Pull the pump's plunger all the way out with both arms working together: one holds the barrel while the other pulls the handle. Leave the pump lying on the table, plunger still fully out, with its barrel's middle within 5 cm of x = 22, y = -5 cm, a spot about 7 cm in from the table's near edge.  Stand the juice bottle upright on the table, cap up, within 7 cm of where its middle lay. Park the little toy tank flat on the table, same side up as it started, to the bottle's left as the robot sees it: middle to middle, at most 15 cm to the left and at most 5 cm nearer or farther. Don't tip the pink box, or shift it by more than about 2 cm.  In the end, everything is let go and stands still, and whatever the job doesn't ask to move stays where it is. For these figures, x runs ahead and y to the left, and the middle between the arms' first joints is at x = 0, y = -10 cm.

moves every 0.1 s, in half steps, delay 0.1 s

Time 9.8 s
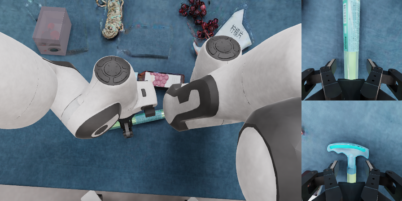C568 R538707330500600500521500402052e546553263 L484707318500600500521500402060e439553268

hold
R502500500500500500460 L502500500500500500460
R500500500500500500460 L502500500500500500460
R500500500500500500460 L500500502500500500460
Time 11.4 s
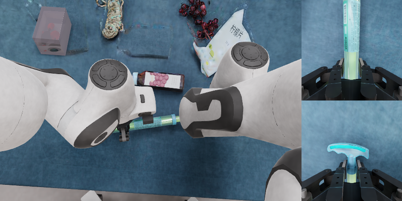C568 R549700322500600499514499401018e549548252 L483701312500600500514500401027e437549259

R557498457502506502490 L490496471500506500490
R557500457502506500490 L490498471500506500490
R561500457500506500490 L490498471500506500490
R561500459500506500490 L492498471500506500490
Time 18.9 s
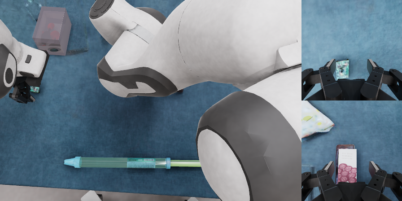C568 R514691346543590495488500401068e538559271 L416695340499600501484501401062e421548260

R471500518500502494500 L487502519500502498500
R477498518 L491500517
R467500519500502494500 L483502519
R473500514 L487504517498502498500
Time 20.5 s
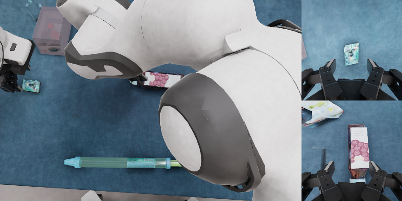C568 R499692355549587493486500401068e530570281 L406696348500600500482500402062e418551268

hold
hold
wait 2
R507514485500496498500 L500516500
R516528469500492498500 L502530500500496500500
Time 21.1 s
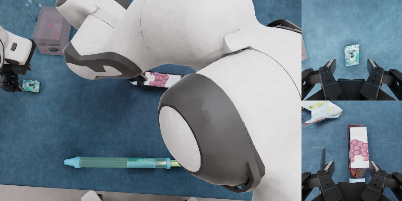C568 R499692355549587493486500401068e530570281 L406696349500600500482500402062e418551268

R522540474 L502538500
R523536492 L502530502502496500500
R520528504 L502518500502496500500
R508520501 L500510500
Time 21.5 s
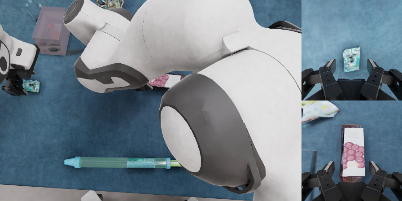C568 R504699351550586494489500401068e530569281 L407702348501600500485500401062e417554273

R506518498 L500510500500498502500
R506514502 L500510500
R510518501 L500512500500498500500
R508518501 L500512500
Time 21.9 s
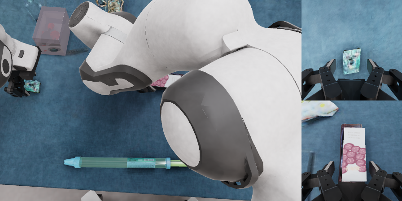C568 R505702351550586494489500401068e531570282 L407705348500600499486500401062e417555275

R508516499 L500510502500498500500
R506514500 L502508502
R506516502 L502508502502498502500
R504512502 L498506500
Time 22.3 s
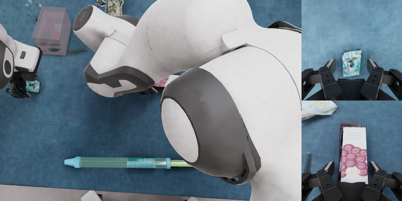C568 R507705350550586494489500401068e531571283 L407707348501600499487499401062e417556276

R502506502 L498504498
hold
hold
hold
hold
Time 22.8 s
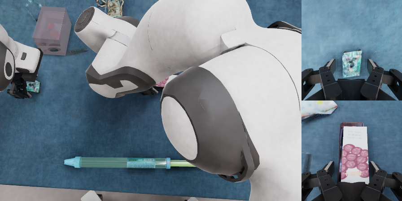C568 R507706351550586494489500401068e531572284 L407707348500600500488500401062e417556277

hold
hold
hold
hold
R500500500500500500460 L500498500500500500460
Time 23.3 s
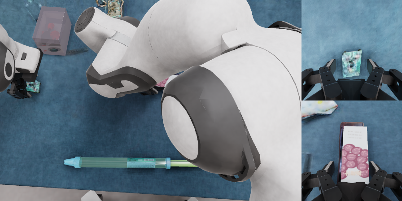C568 R507706351550586495489500401068e531572284 L407707348500600500488500401062e417556277

R500500500500500500460 L500498500500500500460
R500500500500500500460 L500498500500500500460
R500500500500500500460 L500500498498500500460
R500500500500500500460 L500500500498500500460
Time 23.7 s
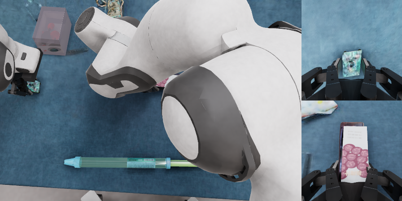C568 R507706351550586495489500401045e531572284 L407707348500600500488500401038e417556276

R500500500500502500460 L500500500500500500466
R500480500501500518460 L508470501500500500466
R498462500503500534460 L516442501500500498466
R500450500503500544490 L534438501500488498490
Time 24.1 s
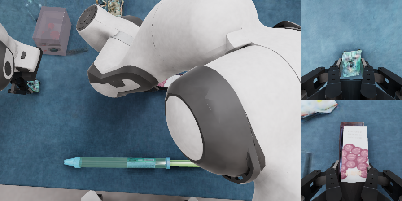C568 R506704351543590495489500401045e533570282 L408704348500600500488500401034e418555275

R504456494503500538490 L544462501500478500490
R492468495503500540490 L558494501498476500490
R494468496505500540490 L562498503500476500490
R500464498505500540490 L563496505500474500490
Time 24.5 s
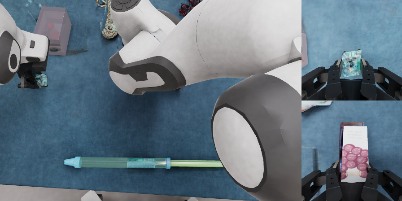C568 R506696351515599498489500401045e543560273 L418697349500600500503500400034e421552268

R496466498503500540490 L567498505500474500490
R494470496503500540490 L569500505500474500490
R496472498505500542490 L567500507500474500490
R496474498505500542490 L563502505498476500490
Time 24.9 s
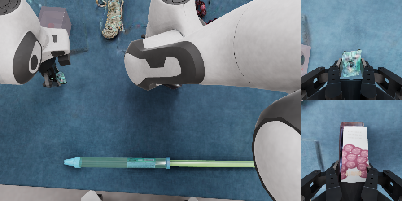C568 R506690351487599501488500401045e551556267 L431696349500600501522500403034e425552268

R494476498505498542490 L565500505498476500490
R492478501505498540490 L567500507500474500490
R492482503505500542490 L567500507500474500490
R494488500505500542490 L565502507500474500490
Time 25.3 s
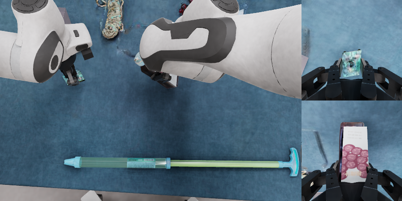C568 R505686351460591505489500401045e561555264 L445696350500600500540500408034e429552270

R494488504505500542490 L565502507498476500490
R492490503505500542490 L565500507498476500490
R490492503505500542490 L567500505498474500490
R492496503505500542490 L567502507500474500490
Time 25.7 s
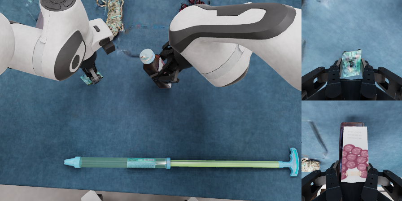C568 R505684351435576507489500401045e578562266 L459696351500600500557500418034e434554271

R496500502505500542490 L567504505500476500490
R496498504504500526490 L539504505500486502490
R496502504504500526490 L528510504500484502490
R492506503502500526490 L527516506500480500490
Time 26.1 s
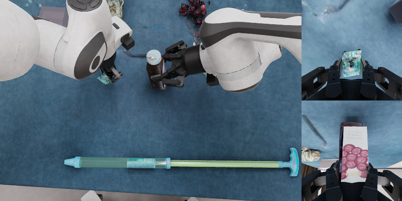C568 R505685351419558509488500401045e596575267 L470697352500600500569500427034e438556273

R492506503502500526490 L530516504500486500490
R504510506503500512490 L520520502
R498500504 L504520504
R490498503 L504524504
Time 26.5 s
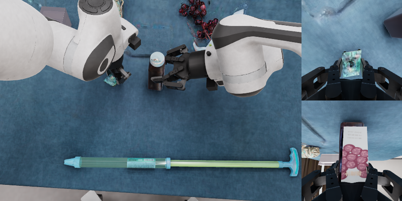C568 R504687351413548510488500401045e604583268 L474700352500600500574500433034e441558276

R496504502 L508522503
R502506502 L508516503
R498504502 L504512504
R496502502 L504514502
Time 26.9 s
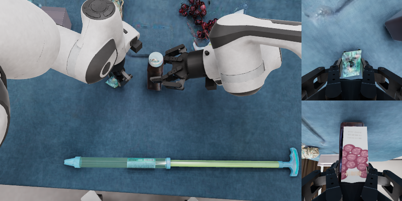C568 R504688351413548510489500401045e603583268 L475704352500600500574500433034e442560278

R498504502 L504514502
R498504504 L504510502
R496504504 L502506504
R496502504 L500504502
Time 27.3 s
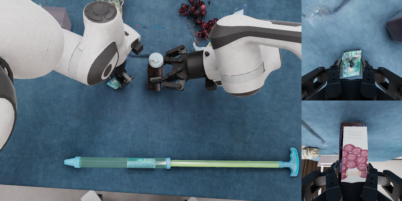C568 R504689351413548510489500401045e603584269 L476707352500600500574500433034e443561280

R496502502
hold
hold
hold
hold
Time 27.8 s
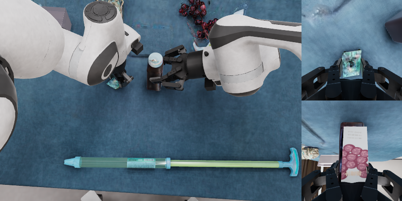C568 R504689351413548510489500401045e603584269 L476707352500600500574500433034e443561280

hold
hold
R500500500500500500535 L500500502500500500528
R500500500500500500535 L500500502500500500528
R500500500500500500535 L500500500500500500528
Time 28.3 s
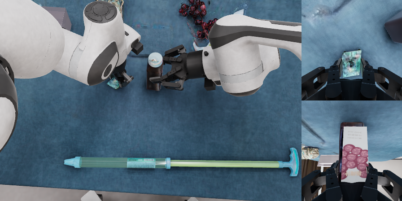C568 R504689351413548510489500401049e603584269 L476707353500600500574500433038e443561280

R500500500500500500527 L500498500500500500521
R526486496498502500518 L496466500500500500513
R552472494498502500510 L490436499
R567462491 L486422497
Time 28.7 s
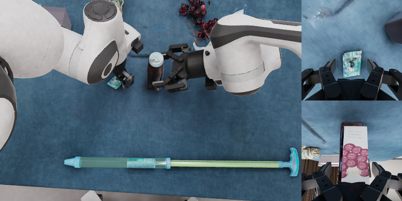C568 R506688351413548510488500401080e603583268 L475704353500600501574501433062e442560279

R543474489 L490452495
R525484490 L492474497
R523488492 L490476497
R534482493 L486464499
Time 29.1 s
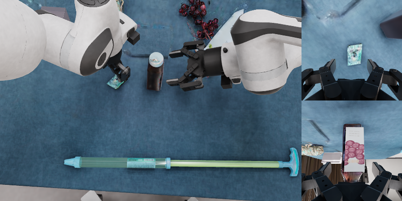C568 R515683350413547510488500401080e604578261 L473694353499600501574501433062e439555272

R530484494 L486468497
R517490493 L492480497
R512494495 L496486496
R514492495 L494484496
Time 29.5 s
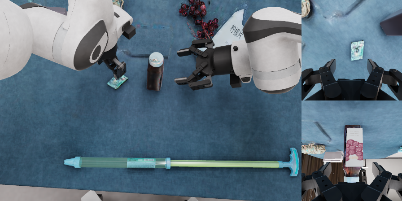C568 R520680350413547510488500401080e604576258 L471689353499600501575501433062e437553269

R516492495 L494484496
R516492495 L492486497
R514492495 L494486496
R508494495 L496490496
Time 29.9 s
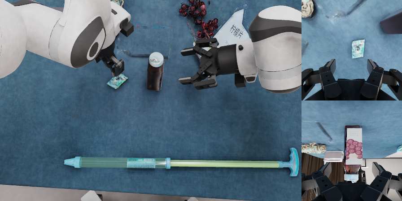C568 R522679349413547511488500401080e604574256 L470686353499600501575501433062e436552267

R504498498 L498496498
L500500498
hold
hold
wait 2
